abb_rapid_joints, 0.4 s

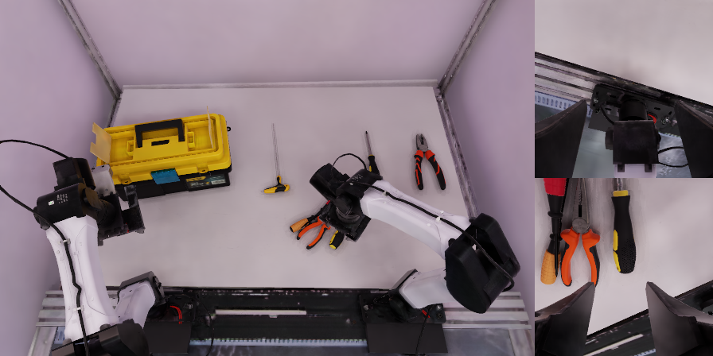R joints 41 80 54 -59 15 77, 183 -161 89, 23 -15 -96, -59 -81 -2, 54. L joints 22 53 62 -80 1 4, 131 360 196, 32 10 -94, 31 -95 0, 88. Camera -172 -7 975, 50 3 -87, 1 -100 -3
T_ROB_R: MoveAbsJ [41.3,79.9,53.5,-58.9,15.1,77.3], vmax, fine, tool0;
T_ROB_R: g_MoveTo 53.6;
T_ROB_L: MoveAbsJ [21.9,52.9,61.9,-79.8,0.7,3.8], vmax, fine, tool0;
T_ROB_L: g_MoveTo 87.9;

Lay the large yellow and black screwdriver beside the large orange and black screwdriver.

T_ROB_R: MoveAbsJ [42.0,81.4,50.1,-54.2,18.7,74.5], vmax, fine, tool0;
T_ROB_R: g_MoveTo 53.8;
T_ROB_L: g_MoveTo 88.4;
